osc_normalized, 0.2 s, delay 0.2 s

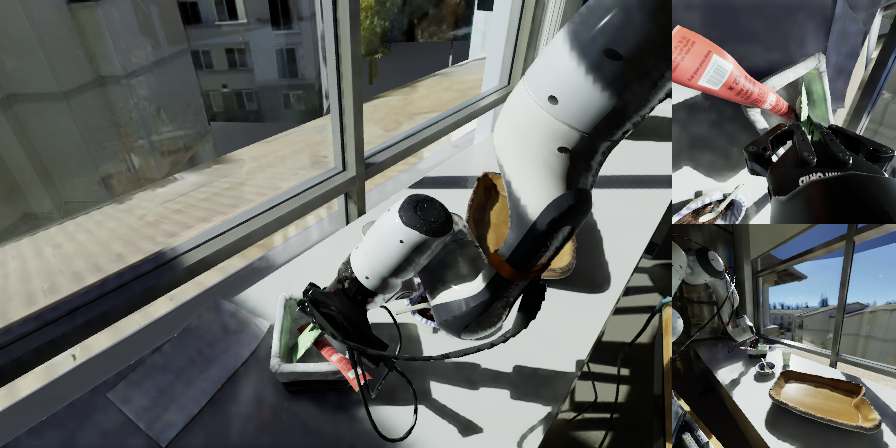R 652 205 89, 52 7 -85, 84 12 53, 15. Camera 333 566 645, 48 -67 -56, -83 -55 -7

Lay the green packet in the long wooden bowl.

[-0.034, -0.010, 0.133, 0.000, 0.000, 0.000, 1.00]
